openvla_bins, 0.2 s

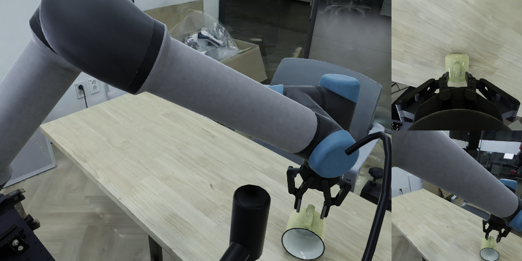R 263 176 776, -7 92 38, 92 20 -33, 45. Camera 689, 0 -84 -54

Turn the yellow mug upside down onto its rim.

128 127 130 111 123 135 134
